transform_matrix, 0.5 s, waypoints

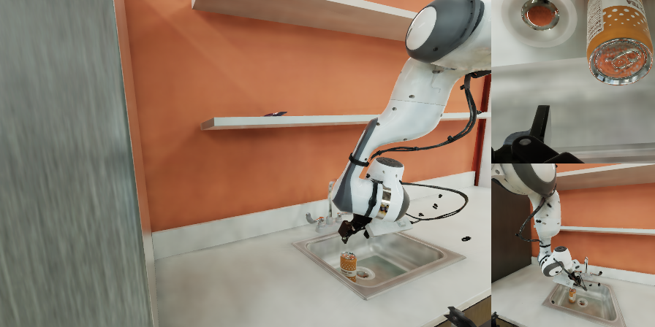R 554 -201 176, 44 -13 -89, 16 98 -6, 87. Camera -48 455 590, 92 -37 -15, -38 -92 -4
matrix: -0.884 0.164 0.437 0.554 0.120 0.984 -0.128 -0.201 -0.451 -0.061 -0.890 0.176; gripper: 0.087

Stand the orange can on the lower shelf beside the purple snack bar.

matrix: -0.843 0.310 0.439 0.532 0.276 0.951 -0.142 -0.184 -0.461 0.002 -0.887 0.162
